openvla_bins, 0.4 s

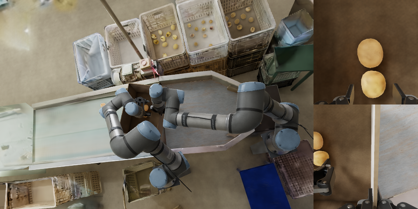R 27 61 1488, 10 45 89, 97 14 -19, 5. L -91 73 1636, 20 16 97, 97 14 -22, 60. Camera 1607, -27 -23 -94

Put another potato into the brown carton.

128 128 128 128 128 128 1 109 110 53 128 128 128 173
